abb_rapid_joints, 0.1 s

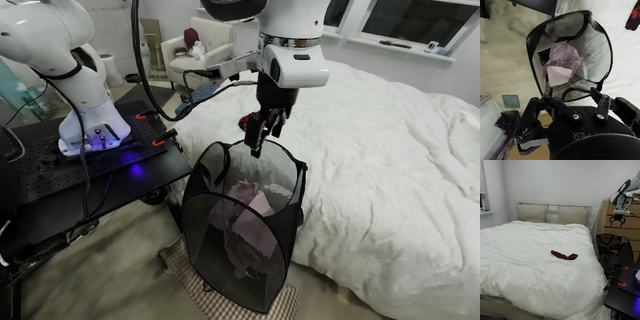R joints -42 11 -19 -116 4 131 11, 294 -523 372, 2 -5 -100, 97 24 0, 87. Camera 46 -698 637, 47 48 -74, 78 -62 9
MoveAbsJ [-42.1,11.5,-19.1,-116.1,4.2,130.6,11.4], vmax, fine, tool0;
g_MoveTo 87.0;

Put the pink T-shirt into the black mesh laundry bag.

MoveAbsJ [-41.0,11.5,-20.0,-117.0,3.6,131.2,12.7], vmax, fine, tool0;
g_MoveTo 87.4;
